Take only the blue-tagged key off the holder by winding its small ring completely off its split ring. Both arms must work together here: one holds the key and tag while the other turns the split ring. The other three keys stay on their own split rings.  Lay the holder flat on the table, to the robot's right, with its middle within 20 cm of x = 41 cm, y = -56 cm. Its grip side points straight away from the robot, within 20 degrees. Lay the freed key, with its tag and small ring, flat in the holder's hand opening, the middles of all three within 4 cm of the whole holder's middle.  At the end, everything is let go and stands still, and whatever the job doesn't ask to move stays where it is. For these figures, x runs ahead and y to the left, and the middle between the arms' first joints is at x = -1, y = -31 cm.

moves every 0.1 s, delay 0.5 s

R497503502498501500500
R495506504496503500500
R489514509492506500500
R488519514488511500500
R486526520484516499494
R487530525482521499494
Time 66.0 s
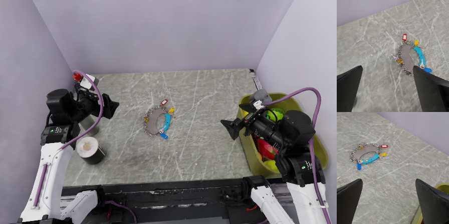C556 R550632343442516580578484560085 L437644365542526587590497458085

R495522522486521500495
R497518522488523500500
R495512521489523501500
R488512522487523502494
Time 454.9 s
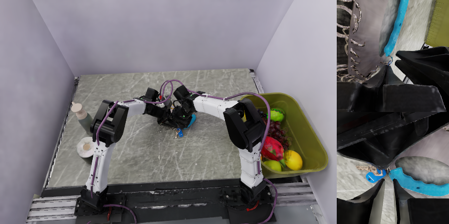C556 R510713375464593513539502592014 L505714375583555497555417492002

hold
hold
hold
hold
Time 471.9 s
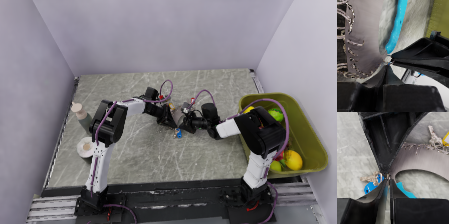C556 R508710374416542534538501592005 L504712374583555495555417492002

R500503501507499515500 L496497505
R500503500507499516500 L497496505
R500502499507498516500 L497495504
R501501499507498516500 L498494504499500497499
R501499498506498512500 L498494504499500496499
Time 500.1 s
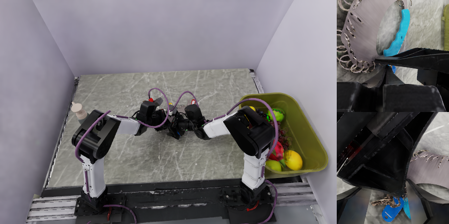C556 R494712371420550533538500593054 L501712373570557543568429483002

R507499496 L497502502
R507499496 L497502502
R507499496 L497502502
R507499496 L497502502
R506500496 L497502502
R505501497 L496503503
R504502497 L496504503
R503503498 L495504503499498502499
R503503498 L495504503499498502499
R502503498 L495504503499498502499
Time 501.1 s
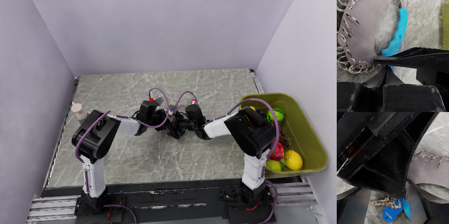C556 R495711371420550533538500593054 L502711373571556542567428482002

R501503499 L495504503499498502499
R501503499 L495504503499498502499
R501503499 L494504503499498502499
R501503499 L493504504500498502499
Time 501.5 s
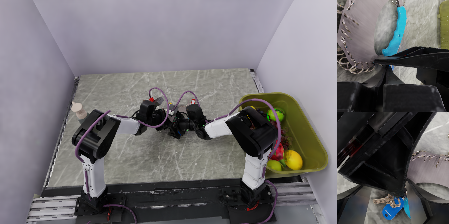C556 R496711371420550533537500593054 L502711373572555542567428482002

R501503499 L492504504
R501503499 L491504504
R501503499 L491505504
R501503499 L490505505
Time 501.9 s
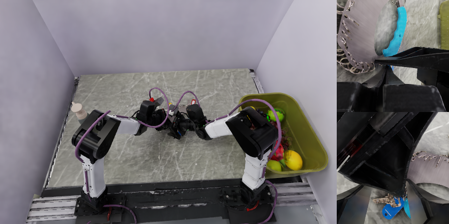C556 R496711371420550532537500593054 L502711373572556542567428482002

R501503499 L490505505
R501503499 L492504504
R501503499 L493504504
R501503498 L493504504
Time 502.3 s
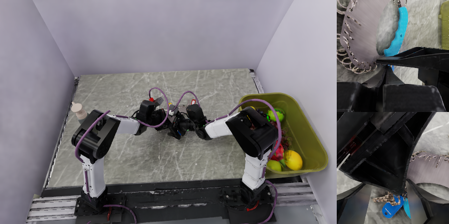C556 R496711371420550532537500593055 L501711373571556542567428482002

R501503499 L494504504
R501503498 L494504504
R501503498 L494504504
R501503498 L494504503
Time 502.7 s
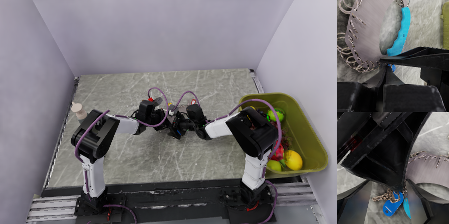C556 R496711371419550533537499593055 L500712373571557542568429482002

R501503498 L494504504
R501503498 L494504504
R502503498 L494504503
R503503498 L494504503
R504502497 L494504503
R504502497 L494504503
R505501497 L494504503
R505502496 L494504503
R505502497 L494504503
R505502497 L494504504
R505502497 L494504504
R505502497 L494504504
R504502497 L494504504
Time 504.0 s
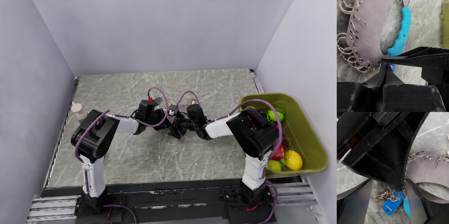C556 R496711371420550533537499593055 L500712373571556542567428482002

R504503498 L494504504
R504503498 L494504504
R504503498 L494504504
R503503498 L494504505
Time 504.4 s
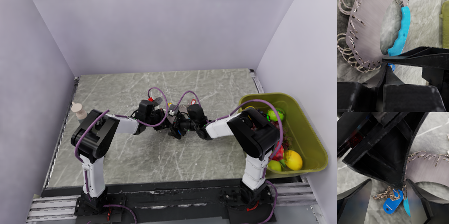C556 R497710370419550533537499593055 L500712373571556542567428482002

R503503498 L494504504
R503503498 L494504505498500501499
R503503498 L494504505495503501499
R503503498 L494505505493505501499
R504505498 L494506504491507501499
R503507497497501499500 L495510502490508501499
R503508496496501499500 L495512501489509501499
R503509495496501498500 L494512500489509501499
R503509495496501498500 L494512500489509501499
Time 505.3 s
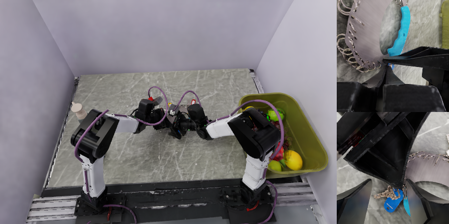C556 R496709371419548533537498593055 L500710374573558537567428482002

R503509494496500498500 L494512499489509501499
R502509494496500499500 L494512499489509501499
R502509494496500498500 L494512499492506501499
R502509494496500499500 L493512498494504500499
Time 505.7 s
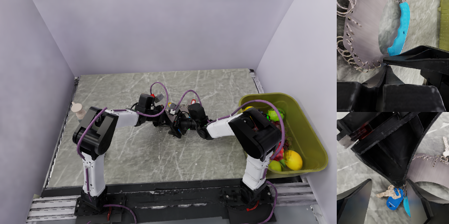C556 R497708371419548534537498593055 L500710375575560527565426483002

R502509494496500498500 L493512498496502500499
R502509494496500498500 L494512498496501500499
R503509495496501498500 L494512499496500500499
R503509495497501498500 L495512499496500500499
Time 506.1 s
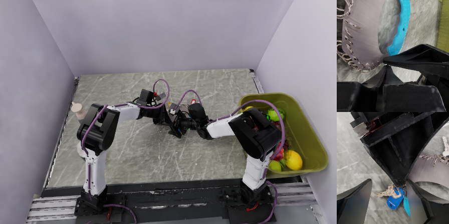C556 R497708372419548534538498593055 L500710375577562515564425484002

R502508495497501498500 L496511499497500500499
R502507496497501499500 L497510499
R502507497497501499500 L497510499
R502507497497501499500 L497509499
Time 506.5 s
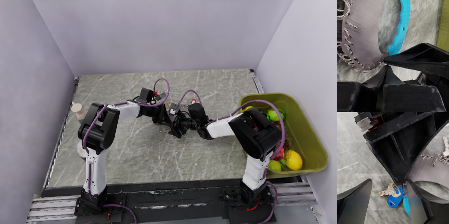C556 R497709371419548533537498593055 L499710375577562514564425483002

R501508497497501499500 L499511498
R500508497 L501512497
R500509498497501499500 L502513497
R500511498497501499500 L504515496
R501511500497501499500 L504515497
R502512502497501498500 L504515498
R502511503498501501500 L504514498
R502509505500501504500 L504513498
R501507505502501509500 L503512498
R501506504504501513500 L503511498
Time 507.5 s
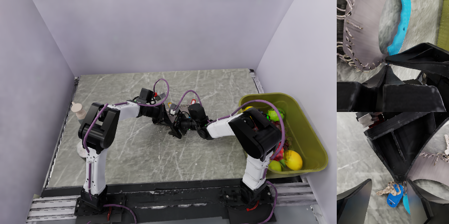C556 R497709371419548533537499593055 L499710375577562513563424484002

R499505504505501515500 L503511497
R498504504506501517500 L503509497
R496500505507501518500 L503506496
R496498505508501519500 L504504496
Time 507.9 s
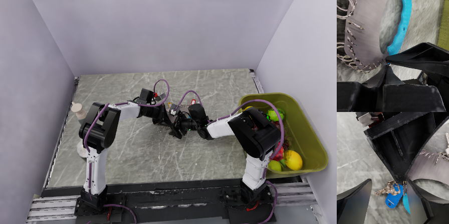C556 R498710371417545533537499593055 L499711375577562514564425484002

R496496504506501515500 L504502495
R496495503504500510500 L504501495
R496494502502500507500 L504501494
R496495502502499505500 L504501494
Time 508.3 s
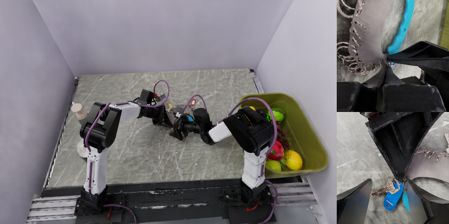C556 R498712371413534535537500593055 L499713376576563514565425485002

R496495502502499504500 L503501494
R496496501503499504500 L503502493
R496496501503499503500 L502502493
R496496501502499503500 L502502493
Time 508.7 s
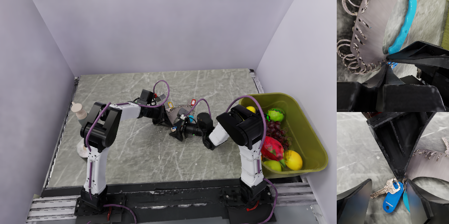C556 R498712372411526537539501592055 L499714376576564515565426485002

R497495501502499502500 L501501494
R497495501 L501501495
R498496502 L501501495
R498496502 L501501496
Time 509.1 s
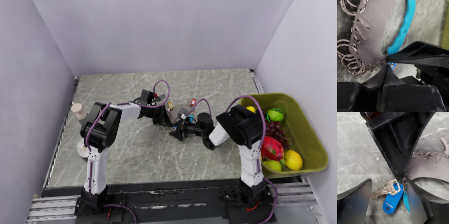C556 R498712372410524537539502592055 L499714376576563516565425485002

R498496502 L500501496
R499496502 L499501497
R499496502 L499501497
R499496502 L499501497
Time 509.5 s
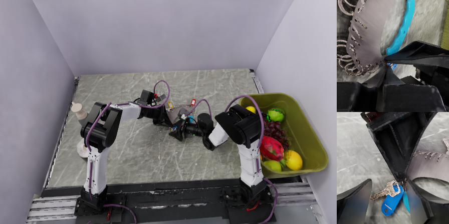C556 R498712372410523537538503592055 L499714376576563515564425485002

R499496502 L500501497
R499497502 L500501497
R499497502 L500501497
R499497502 L499501497
R499497502 L499501498
R499497502 L499501498
R499497502 L499501498
R499497502 L499501498
R499497502 L499501498
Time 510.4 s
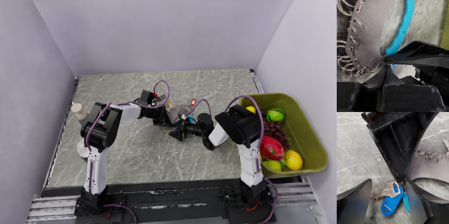C556 R498712371410522536538502593055 L499714376577562515564425484002

R499497502 L500501498
R499497502 L500501498
R500498502
R500498503
R501498503
R501499503
R501499503
R501499503
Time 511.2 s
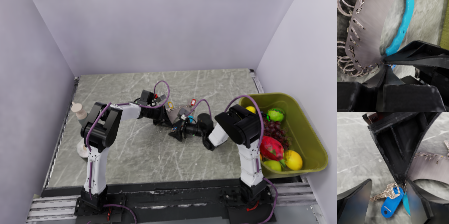C556 R497712371409522536537502593055 L499714375577562514564425485002

R502499504
R503498504
R505497504499501496500
R507496503497501493500
R510495502494502487500
R512495501492502482500
R514498499490503478500
R517504497488503475500
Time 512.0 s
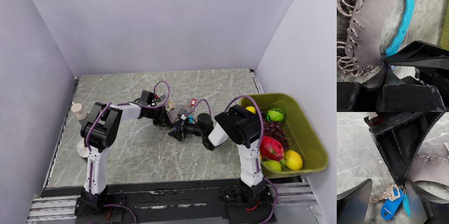C556 R497711371409521535536502593055 L499714375577562514564424485002

R522516496486505473500
R526525496484506473500
R527528498485507475485
R527525500487507477485
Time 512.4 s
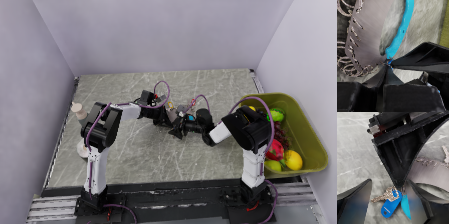C556 R496704372410529532534499594055 L499714375577562513564424485002

R525520503489506479478
R524517504491505480488
R523517505491505481482
R523520503491505481489
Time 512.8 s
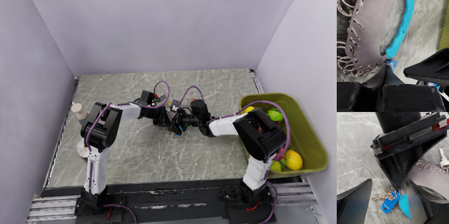C556 R496703372416546529533500594050 L499714375577563514564425485002

R523524501490505481488
R522527499490505481495
R521529497489505481500
R520529496490505481500
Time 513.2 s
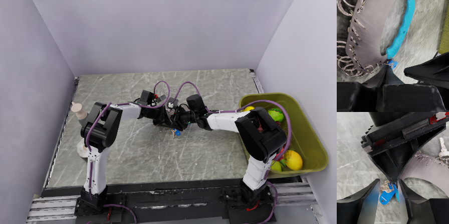C556 R498703374423557528534500594026 L499714375577563514564425486002

R519528496490505480500
R519528496490504479500
R520528497490504479500
R521527496490505480500
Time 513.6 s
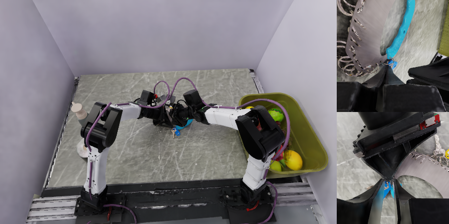C556 R498703376429565526534500594015 L499714375577563514564425486002

R523526495491505483500
R523523494493505486500
R523521495494504488500
R521519497495504490500
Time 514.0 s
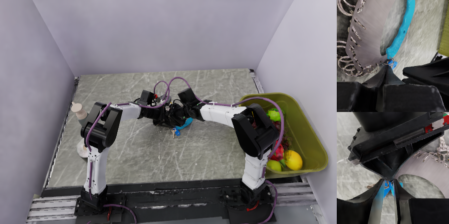C556 R497705376436573523534500594015 L499714375577563514564425486002

R520518497496504491500
R517516498496503492500
R512511498497502494500
R508506499498501497500
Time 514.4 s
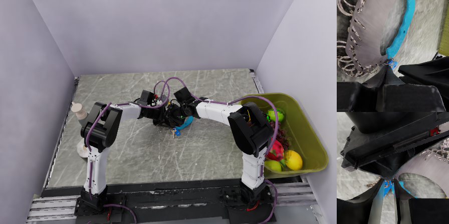C556 R498707376442578521535500594015 L499714375577563514564425486002

R504502501
R501498503
R500497503
R500497503
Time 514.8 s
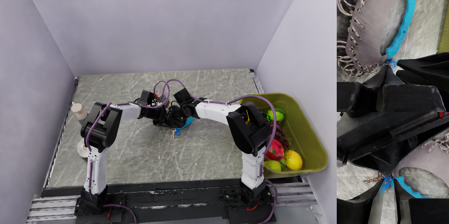C556 R501711375447583520536501593015 L499714375577563514564425486002

R499497502
R498497501
R498497501
R498497501
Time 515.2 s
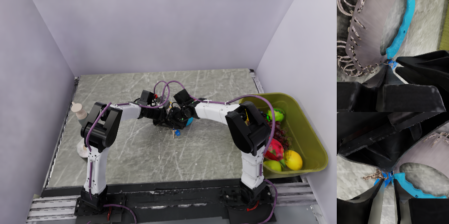C556 R503712374449584519537501593015 L499714375577563514564425486002

R498497501
R498498501
R498498501
R498498501
R498498500
R498498500
R498498500
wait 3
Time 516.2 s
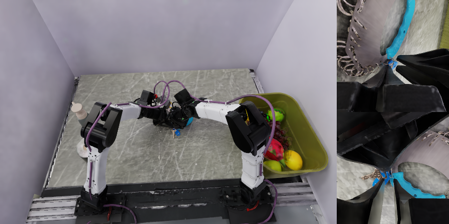C556 R503712375449584520537501593015 L499714375577563514564425486002

R499500501
R499501503
R498502504
R497504505
R497506504
R498509502
R499510501
R500511500
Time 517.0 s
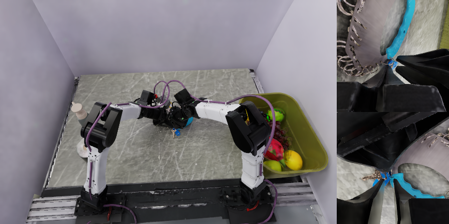C556 R502711375448583520537501593015 L499714375577563514564425486002

R500511499
R501510499
R501510499
R501509499
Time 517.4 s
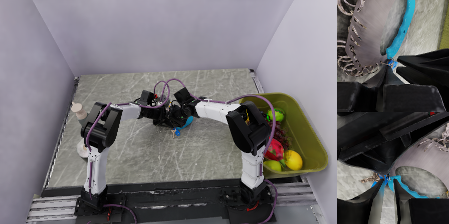C556 R501710376447582521537500593015 L499714375577563514564425486002

R500506499
hold
hold
hold
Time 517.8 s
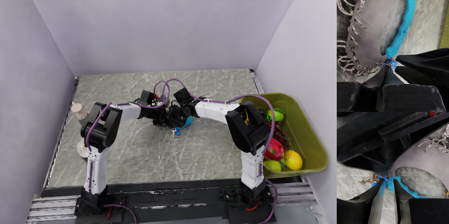C556 R501711376447582521537500593015 L499714375577563514564425486002

hold
hold
R500500499500500499495
R499500498500500499495
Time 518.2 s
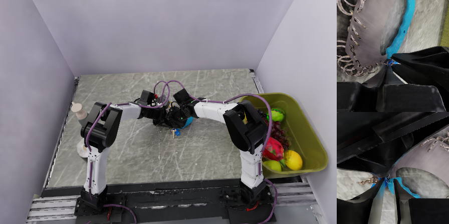C556 R501713376448583520537501593015 L499714375577563514564425485002

R499500498500500499495
R500501498500500499495
R501501499500501499495
R501501500500501499495
R501501500500501499495
R502501500500501499495
R502501500500501499508
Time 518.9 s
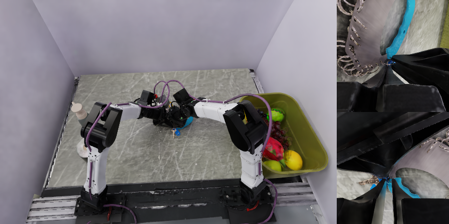C556 R501713376448583520537501593008 L499714376577563514564425485002

hold
hold
hold
hold
R501500499502501504500 L499499499
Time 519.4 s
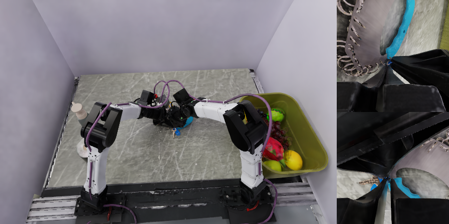C556 R501713376448583520537501593006 L499714376577563514564425485002

R501500499504500508500 L498498500
R502500499506500512500 L497497500
R501498498506500514500 L498495499
R501498498505499516500 L498494499
R501498498505499517500 L497494499
R502498498506499517500 L497494499
R502498498506499517500 L497494499
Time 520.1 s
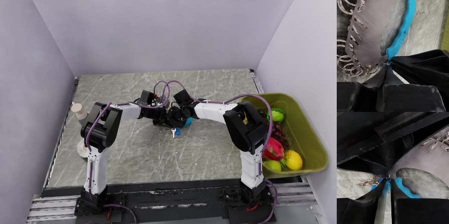C556 R501713376444579524537499593006 L499714376576563515565425485002

R502498499506499517500 L497494499
R502498499506499517500 L497494499
R502498499505500512500 L498494499
R503499499503500508500 L499494498
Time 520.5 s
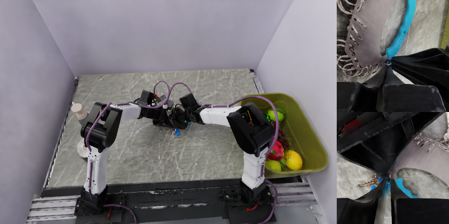C556 R501713376433569527537500593006 L499714376576563514565425485002

R503499499501500504500 L500494499
R504500499 L501494499
R505499500 L501494500
R505500501 L502494501
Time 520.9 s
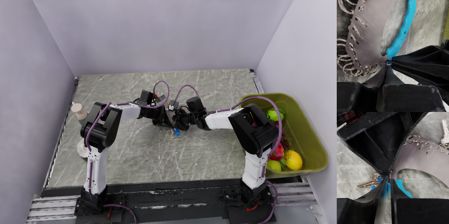C556 R501712376424558529537501593006 L498714376576563514565425485002

R505500501 L502494501
R505500502 L502494502
R505500502 L502494502
R504500502 L502495502
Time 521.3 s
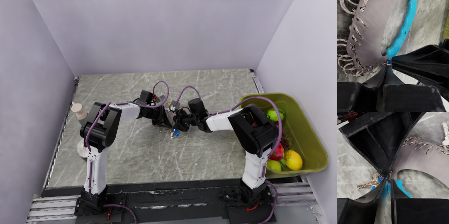C556 R500712375422556529536502593006 L498714375576564513565425486002

R504501502 L502495502
R504501501 L502496502
R504501501 L502496502
R504501501 L502496502
